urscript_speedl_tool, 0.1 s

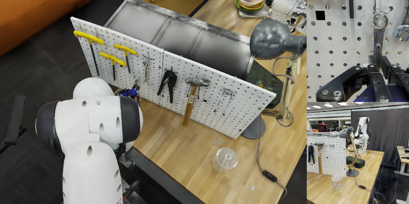R -73 919 576, 47 1 88, 88 0 -47, 15. Camera 1057, 1 88 48, 100 -1 0

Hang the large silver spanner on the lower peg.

speedl(in_tool([0.000, 0.000, 0.000, -0.03, 0.00, -0.01]), a=5)
rq_move(157)
